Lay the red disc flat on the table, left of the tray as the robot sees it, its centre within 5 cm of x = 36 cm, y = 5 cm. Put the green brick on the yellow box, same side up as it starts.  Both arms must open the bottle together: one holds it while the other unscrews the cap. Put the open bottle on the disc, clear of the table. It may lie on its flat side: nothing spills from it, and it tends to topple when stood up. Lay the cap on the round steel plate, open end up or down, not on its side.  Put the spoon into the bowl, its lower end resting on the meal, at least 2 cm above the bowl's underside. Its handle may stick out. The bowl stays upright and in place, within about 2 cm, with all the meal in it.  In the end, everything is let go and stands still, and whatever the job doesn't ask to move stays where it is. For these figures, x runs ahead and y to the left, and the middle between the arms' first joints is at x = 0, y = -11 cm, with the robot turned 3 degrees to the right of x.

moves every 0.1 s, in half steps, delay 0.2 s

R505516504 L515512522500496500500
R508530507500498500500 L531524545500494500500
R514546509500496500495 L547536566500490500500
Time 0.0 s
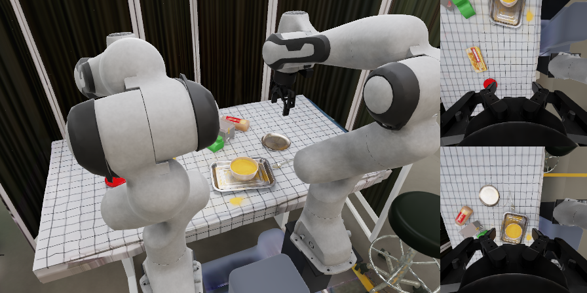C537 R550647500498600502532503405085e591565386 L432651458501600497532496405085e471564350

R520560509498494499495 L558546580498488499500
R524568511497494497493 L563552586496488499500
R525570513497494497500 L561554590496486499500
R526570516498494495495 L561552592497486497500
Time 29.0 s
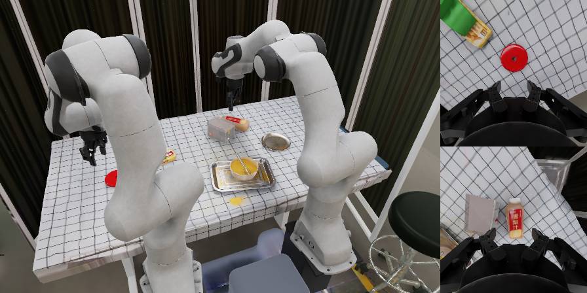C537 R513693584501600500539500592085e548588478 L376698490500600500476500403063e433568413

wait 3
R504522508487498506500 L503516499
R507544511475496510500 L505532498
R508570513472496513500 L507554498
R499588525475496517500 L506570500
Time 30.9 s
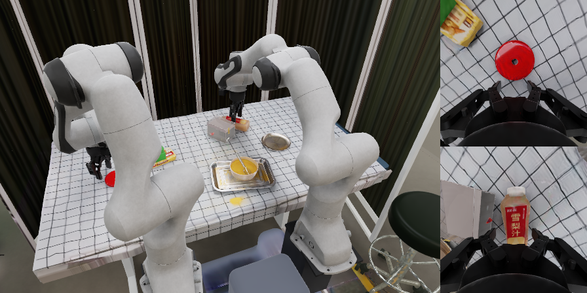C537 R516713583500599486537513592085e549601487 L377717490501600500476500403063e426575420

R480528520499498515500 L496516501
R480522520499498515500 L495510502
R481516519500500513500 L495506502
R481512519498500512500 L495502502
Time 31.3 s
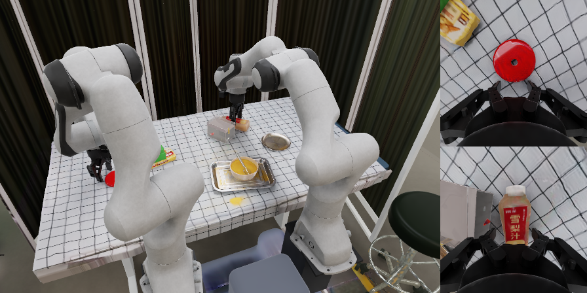C537 R516716583500599486537513592085e548602488 L377719489502600500476500403063e425576421

R481510517498500512500 L495500502
R481510517497500514500 L495500502
R486508516498498512500 L497500503
R491506514497498508460
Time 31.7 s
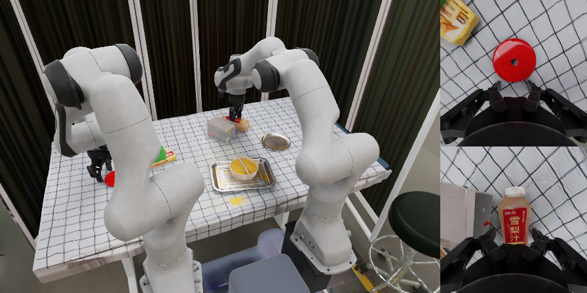C537 R515717583498599486537513592085e548603488 L377720489501600500476500403063e425576422

R495502509499498504460
R495498502499500502460
R496494499500500500460
R499496497501500498460
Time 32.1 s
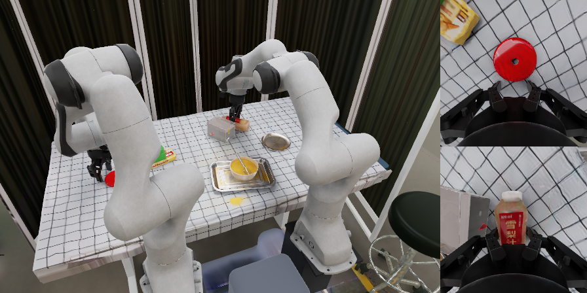C537 R514718586494599486536516592062e549606490 L377720490500600500476500403063e425576422

R499496497501500498460
R499496497501500498460
R499496497
R499496497
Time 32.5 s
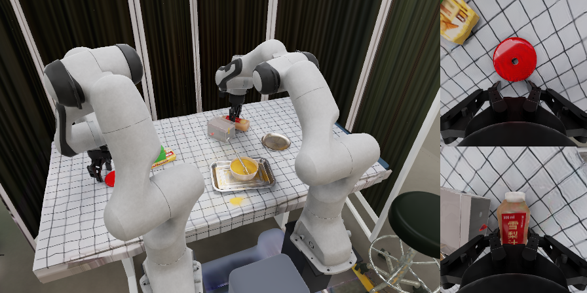C537 R514718586494599485536516592057e549606490 L377720490500600500476500403063e425576422

R499496497
R501496498
R503496499
R504496499
R506496500
R506496500
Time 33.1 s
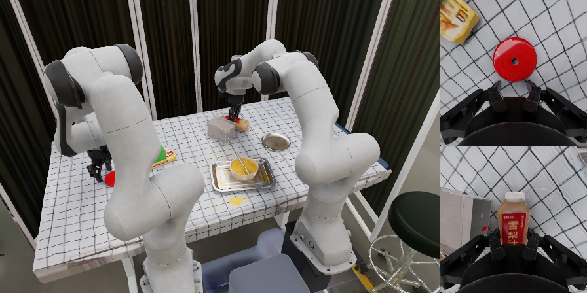C537 R513718585494599485536516592057e549606490 L377720490500600500476500403063e425576422

R506496500
R506496500
R504496499
R503496499
R501496498
R501496496
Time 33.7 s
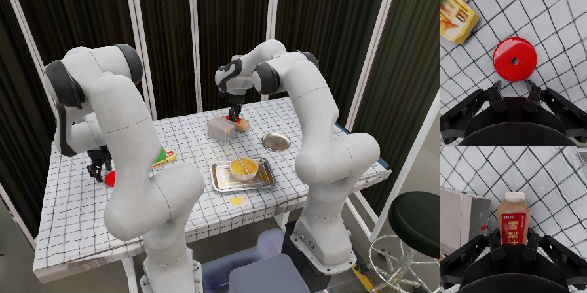C537 R514718586494599486536515592057e549606490 L377720490500600500476500403063e425576422

R501498496
R501498496
R503500497
R503500497
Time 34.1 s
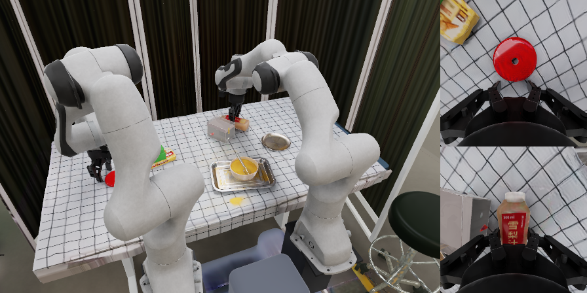C537 R513718586494599486536515592057e549606490 L377720490500600500476500403063e425576422

R504502495
R503500497
hold
hold
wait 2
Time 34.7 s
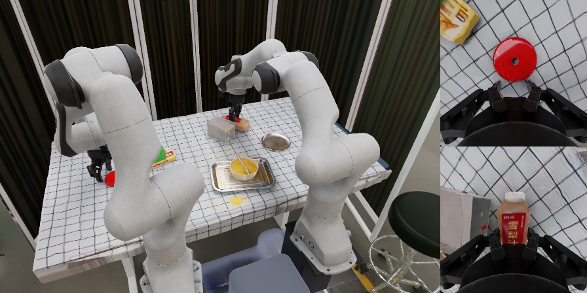C537 R514718585495599486536515592057e549606490 L377720490500600500476500403063e425576422

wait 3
R500486500 L503500497
R500470500 L508500496
R500446500 L517500495
R499426497 L524500492
R499408497 L538498488
R501400496 L548496483
R501426496 L544494484
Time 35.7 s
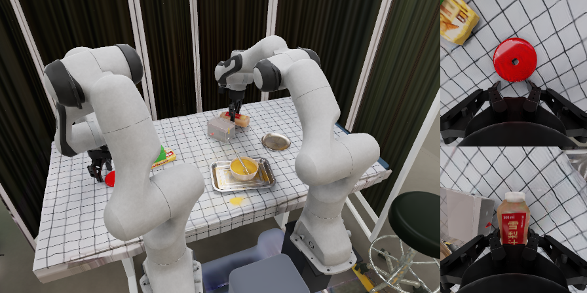C537 R514711586495599486536515592057e550602488 L377720490500600500476500403063e425576422

R500436489499498502490 L552488480
R497444484 L560486475
R490450473499494504490 L575486469
R482452462500492506490 L582486468
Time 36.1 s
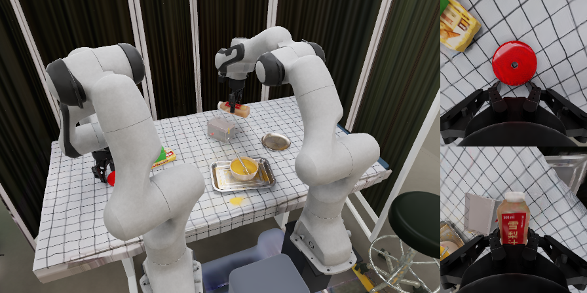C537 R513697585494599486536515592057e551596485 L381721490500600500476500403063e427576422

R475462451501490509490 L585486465
R470470442503488510490 L583486464500498500500
R467482439504486512490 L581486463
R465490438506484513490 L579486463
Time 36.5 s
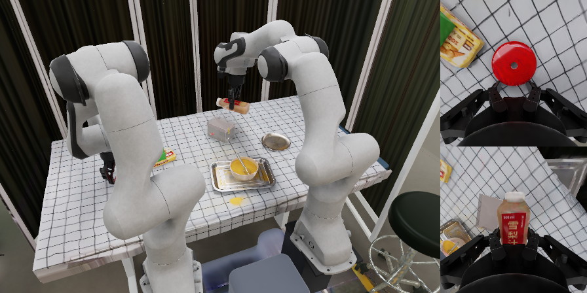C537 R511690581494599486534516593057e552590481 L390721488500600500476500403063e430573421

R465494437505484515490 L579486464500498500500
R467496439505484515490 L579484464
R467494439505484517490 L579486464500498500500
R464492440505484517490 L576484466
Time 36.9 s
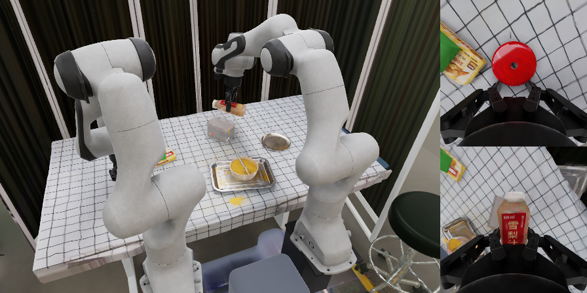C537 R507689572491599487528515595057e553583475 L400721486500600500477500403063e434571420

R461490442504486518490 L577486464499496502500
R459490443506486519490 L577486464
R457490442505488521490 L577486464
R457490442505488521490 L575486463
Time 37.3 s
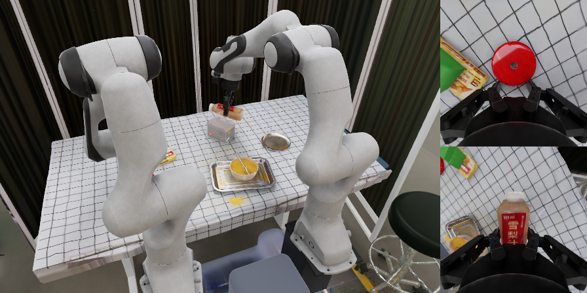C537 R504688564489599488522515596057e554578471 L408721484501600500478500403063e437569419

R457488442503488520490 L574486465
R459488443504488518490 L572486466
R458486445506488519490 L573486467
R458488447506488519490 L574486465500498500500
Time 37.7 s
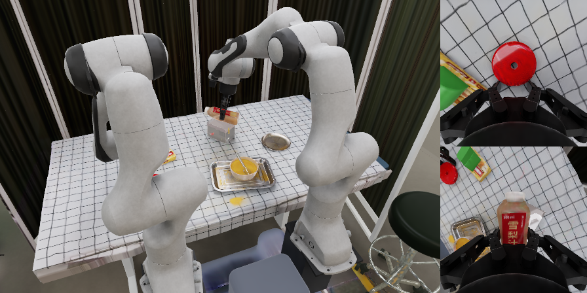C537 R498688554484598488515514598057e555573465 L419721481500600499479500402063e442567418

R458488447506488519490 L574486465
R458486447506488519490 L572486466
R458486447506488519490 L565486468
R458486447506488519490 L556486467
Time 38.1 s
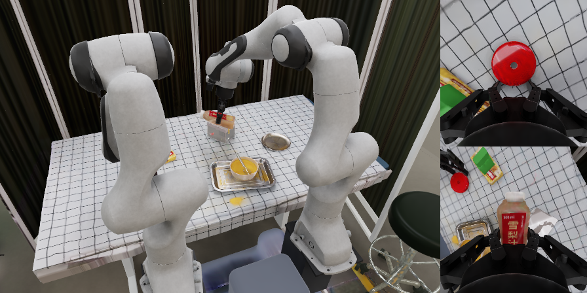C537 R494687545480597489508513599057e557570460 L428721480501600499479499402063e445566417

R458486447506488519490 L535462472
R458486447506488519490 L519438477
R461486454504490518490 L504408482503498497500
R465486462505492517490 L498388482503496492500
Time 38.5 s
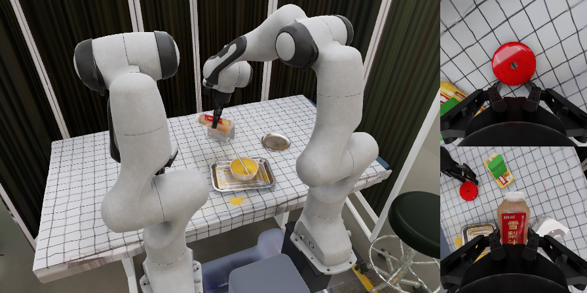C537 R489687536476596489501512599057e558567455 L435720478501600499479499402063e448565415

R467486467505492517490 L496378482504500489500
R474486482505494515490 L495406477503500491500
R470486477505494515490 L500410481507500479500
R466486471505492515490 L507412487512500466500
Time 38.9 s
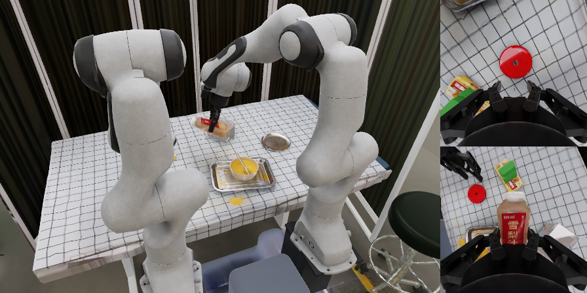C537 R485686528473595488496511599057e559565451 L435708480503600500480501402063e453560405

R466486475505494515490 L507432487511502468500
R463486468505492515490 L503430497513502462500
R460484462505492517490 L509430503516502457500
R458484457507490517490 L513426511519502447500
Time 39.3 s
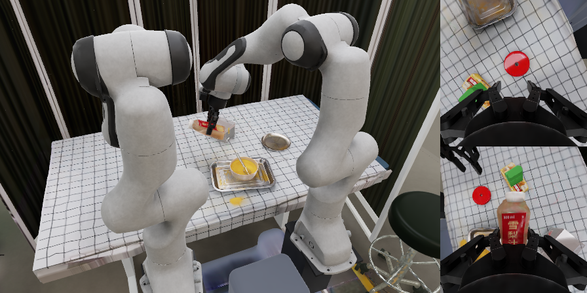C537 R483686523470595488492510599057e559564449 L435697480516599504481507402063e457558395

R456482452506490519490 L514424515520502444500
R456482450507490517490 L514422520523500442500
R456482450507490517490 L515420522523500442500
R458482451507490517490 L516420527525500443500
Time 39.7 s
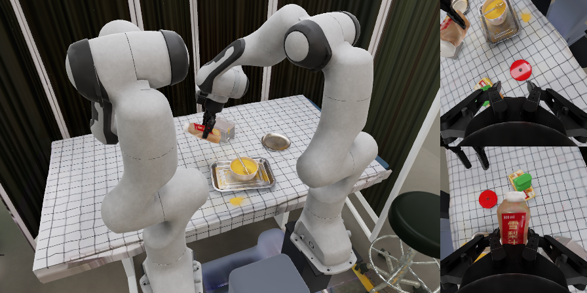C537 R478685516467593488486508599057e559563445 L435688481539592510484518403063e456557392

R458482451507490517490 L515424529525502443500
R460482456507490517490 L514432533524502445500
R464482464507492517490 L510442531522500451500
R468484471507494515490 L508454532520500456500
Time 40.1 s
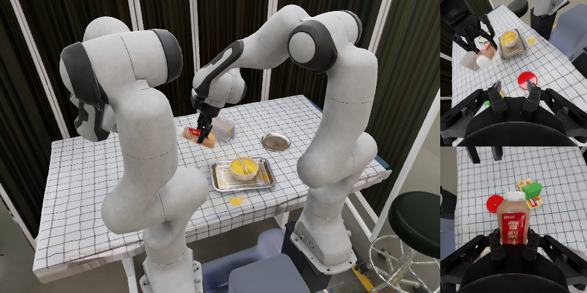C537 R474684507463592487480506598057e560561442 L436676483561577518491529405063e453557392

R474484484506496513490 L507468528518500468500
R476486489504498512490 L508470526516500472500
R475486493504498512490 L510470525517500476500
R475486493504498512490 L511466523517500476500
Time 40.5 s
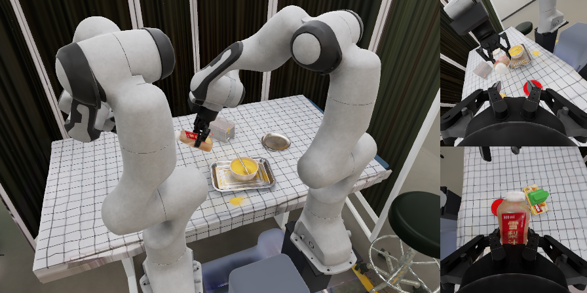C537 R471684501460591487476504597057e560561439 L436671485574564521497534406063e449558395

R475486493504498512490 L509466522517500476500
R474486491505498510490 L507466522517498476500
R474484491505498510490 L505466521517498476500
R477484494505500510490 L503470520518498479500
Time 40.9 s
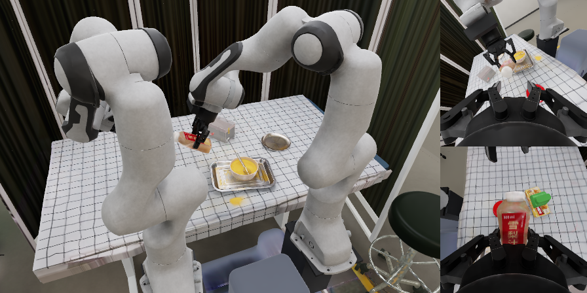C537 R470684498459590486474503597057e560560438 L437668486579557522500536407063e447559397

R479484499505500510490 L504476518517498483500
R482486504503500510490 L505480517515498488500
R484486509503502510490 L505482517514498490500
R484486509503502510490 L505482515513498492500
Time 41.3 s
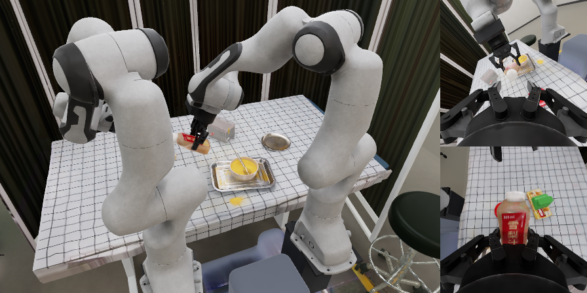C537 R469683496459590486473502596057e560560437 L437666487582552524503538408063e446560399

R484486509503502510490 L505482515513498492500
R485488507502502507490 L504486512511500493500
R488492504 L502492507508500496500
R492494504 L501498504
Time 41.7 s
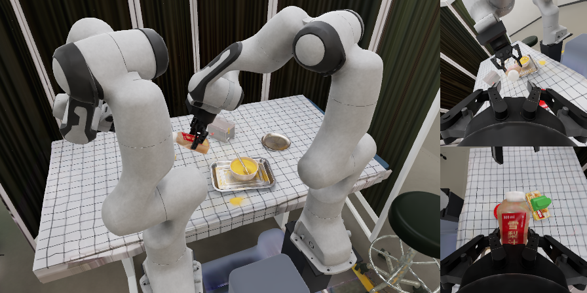C537 R468683497456589487473501596057e561560437 L438664488583549526504541409063e446560399

R494498504
R496500505
R496500505
R496500505
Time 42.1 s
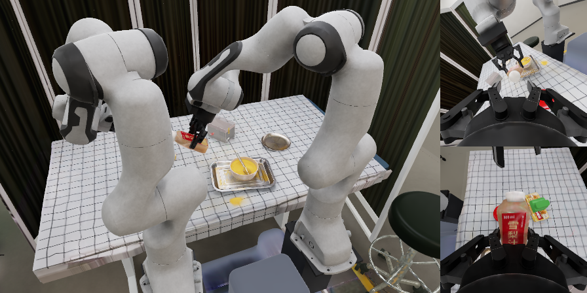C537 R467682497455589488474500596057e561560436 L438664489584547527505544410063e445560399

R496500505
R499502504
R499502504
R499504502
hold
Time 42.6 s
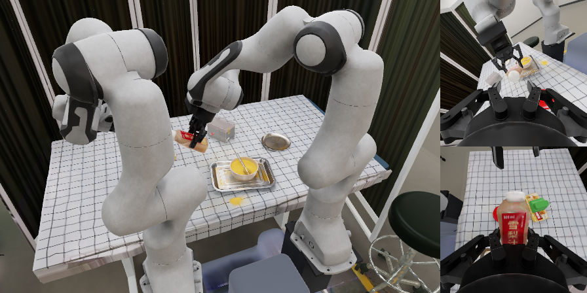C537 R467681497455588488474500596057e561560436 L438664489584547527505544410063e445560399

R498504499
R498504499
R498504499
hold
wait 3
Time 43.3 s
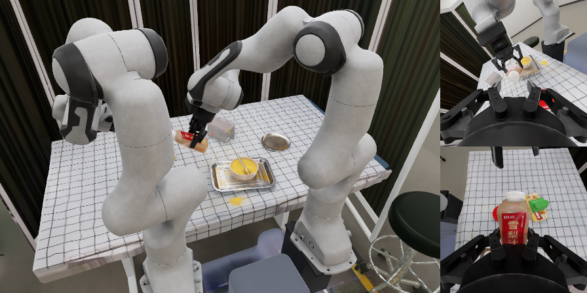C537 R467682497455588488474500597057e561560437 L438664489584547527505544410063e445560399

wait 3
L515506505498502499500
L530514511496504499500
L547524517494506498500
L558534523494508498500
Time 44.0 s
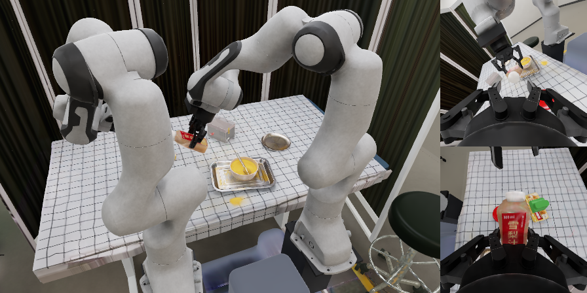C537 R466682497455588488474500597057e560560437 L439664489584547527504544410063e445560400

L556536522494504498500
L546534521
L537528515
L530524511
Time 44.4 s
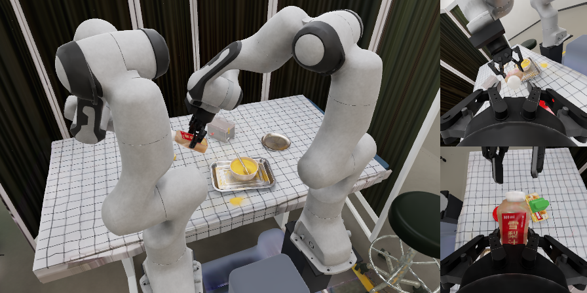C537 R466682497455588488474500596057e560560437 L446667491586546522501542409063e445561403

L519516507
L512512502
L507510498
L505508498
